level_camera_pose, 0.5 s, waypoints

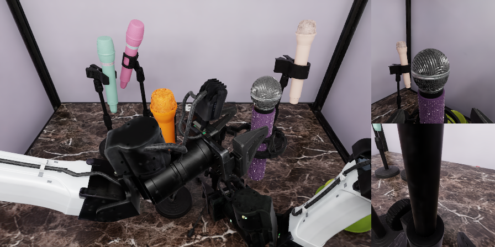R 70 540 407, -39 21 90, 92 -2 40, 55. L 97 269 324, 82 -18 55, 54 -6 -84, 70. Camera 648, -1 64 77, 100 1 0
R517635352461521590592498540055 L524567331582482555554494416070

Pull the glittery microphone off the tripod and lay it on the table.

R516635352462521590592498539056 L535567340582482554554494416070
